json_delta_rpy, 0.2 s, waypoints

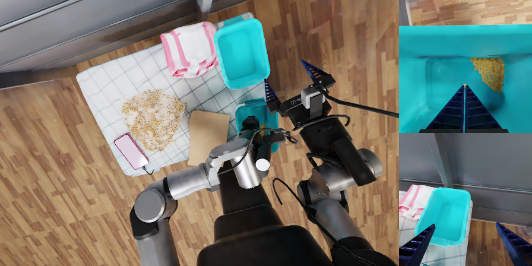R 434 -220 217, 80 13 -58, 16 -99 1, 103. L 244 -136 39, -5 -37 -93, -99 15 0, 4. Camera 548 -12 811, -33 10 -94, -31 -95 1

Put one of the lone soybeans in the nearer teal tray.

{"left": {"position": {"x": -0.7, "y": -1.7, "z": -6.5}, "rotation": {"roll": 0.0, "pitch": 0.0, "yaw": -0.1}, "grip": 0.00}}
